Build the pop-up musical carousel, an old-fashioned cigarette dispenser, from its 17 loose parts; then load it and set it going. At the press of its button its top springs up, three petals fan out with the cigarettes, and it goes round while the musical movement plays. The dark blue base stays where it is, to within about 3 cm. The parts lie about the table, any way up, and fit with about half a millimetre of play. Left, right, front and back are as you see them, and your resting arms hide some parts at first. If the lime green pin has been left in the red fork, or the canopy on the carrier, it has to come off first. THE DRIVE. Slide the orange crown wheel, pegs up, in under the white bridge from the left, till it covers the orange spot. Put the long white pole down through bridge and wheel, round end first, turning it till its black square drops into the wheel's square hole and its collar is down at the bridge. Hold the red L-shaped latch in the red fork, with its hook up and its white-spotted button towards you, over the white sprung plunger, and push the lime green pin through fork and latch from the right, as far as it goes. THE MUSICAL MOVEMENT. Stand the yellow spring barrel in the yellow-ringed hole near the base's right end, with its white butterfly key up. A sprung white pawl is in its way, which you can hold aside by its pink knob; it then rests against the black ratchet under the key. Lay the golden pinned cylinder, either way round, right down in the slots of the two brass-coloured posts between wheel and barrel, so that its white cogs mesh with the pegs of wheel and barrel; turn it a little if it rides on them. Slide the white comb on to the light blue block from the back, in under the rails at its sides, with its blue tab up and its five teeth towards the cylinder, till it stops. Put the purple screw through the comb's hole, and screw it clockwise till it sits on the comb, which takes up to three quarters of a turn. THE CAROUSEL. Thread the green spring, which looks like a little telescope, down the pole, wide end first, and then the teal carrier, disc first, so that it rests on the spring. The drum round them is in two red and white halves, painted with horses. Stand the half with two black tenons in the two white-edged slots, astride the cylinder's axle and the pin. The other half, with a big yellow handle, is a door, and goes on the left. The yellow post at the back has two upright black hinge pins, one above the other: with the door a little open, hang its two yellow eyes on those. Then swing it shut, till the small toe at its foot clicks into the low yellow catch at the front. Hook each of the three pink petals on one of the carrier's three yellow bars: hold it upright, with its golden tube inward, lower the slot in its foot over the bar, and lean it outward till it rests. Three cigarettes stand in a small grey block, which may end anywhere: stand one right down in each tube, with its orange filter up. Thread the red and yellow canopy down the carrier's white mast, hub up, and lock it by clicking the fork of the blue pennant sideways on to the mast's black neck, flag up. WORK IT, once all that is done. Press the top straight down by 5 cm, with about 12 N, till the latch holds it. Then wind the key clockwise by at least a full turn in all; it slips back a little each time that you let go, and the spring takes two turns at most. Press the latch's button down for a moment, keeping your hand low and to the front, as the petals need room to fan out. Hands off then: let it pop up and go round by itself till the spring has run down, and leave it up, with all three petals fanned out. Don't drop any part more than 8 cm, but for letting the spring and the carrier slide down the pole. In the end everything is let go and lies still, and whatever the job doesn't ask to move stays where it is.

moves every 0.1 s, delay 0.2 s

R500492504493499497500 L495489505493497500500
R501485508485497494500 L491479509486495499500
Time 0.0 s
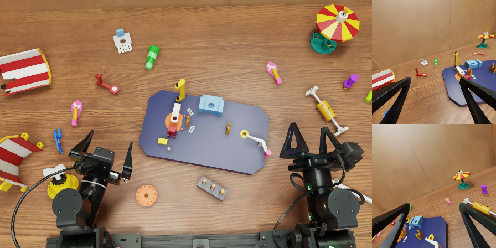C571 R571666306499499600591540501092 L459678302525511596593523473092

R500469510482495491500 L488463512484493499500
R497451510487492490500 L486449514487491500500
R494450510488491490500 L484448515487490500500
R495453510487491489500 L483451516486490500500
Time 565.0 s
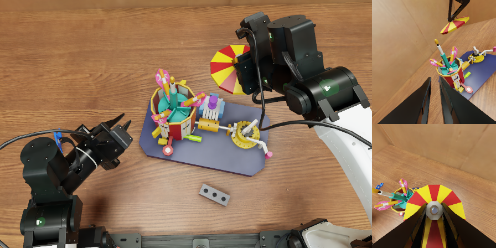C571 R527644336465570562586499551026 L471653305556527578560551439016

R467466492507487504490
R463466490506485503490
R454463488507482503490
R452464487507481504490
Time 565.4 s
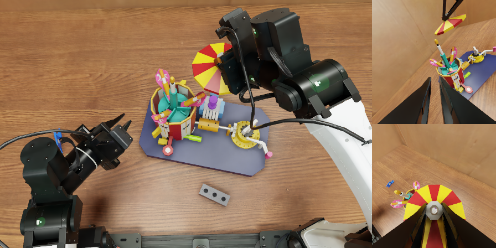C571 R517639333456569557578499562026 L471653305556527578560551438016

R453466486507482504490
R457468486507483504490
R467472489506487504490
R473474491506488504490
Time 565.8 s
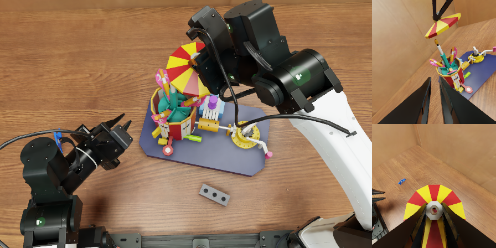C571 R504635330446568549566499575026 L471653305556527578560551438016

R475475491506489504490
R475476491506490504490
R481478492505492504490
R487482494505494504490
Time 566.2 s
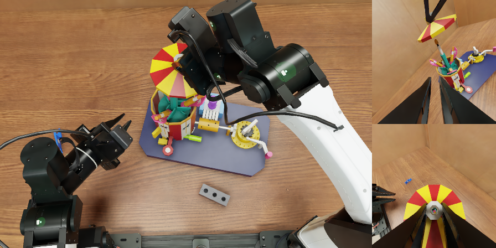C571 R497634328441567545559498581026 L471653305556527578560551438016

R491485495505496504490
R492488496505497504490
R493494494504497503490
R495495493503497502490
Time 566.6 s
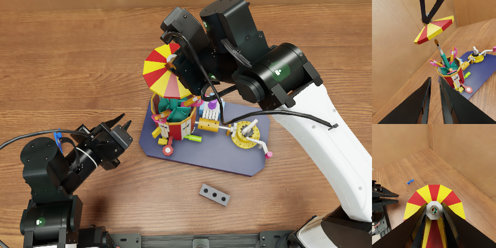C571 R495634329439565544557498582026 L471653305556527578560551438016

R495491492504497503490
R495486492505497504490
R496483491505497504490
R497478490505497504490
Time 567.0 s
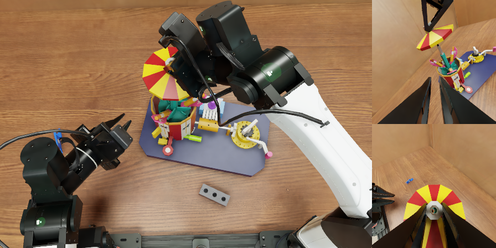C571 R494639329439567543557499582026 L471653305556527578560551438016

R497476490505497504490
R497475490506497504490
R497475490506497504490
R498478492505498504490
